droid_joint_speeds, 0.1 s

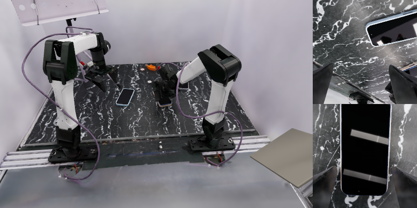R joints 34 92 42 2 13 15, 325 -123 35, 66 17 -73, 25 -97 -1, 84. L joints -18 108 97 -78 0 -74, 321 167 137, -1 0 -100, 83 -56 0, 84. Camera -503 -10 719, 75 -6 -66, -9 -100 0

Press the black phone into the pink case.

[-0.10, 0.24, 0.34, -0.10, -0.07, -0.08, 0.00, 0.00, 0.00, 0.00, 0.00, 0.00, 0.00, 0.01]
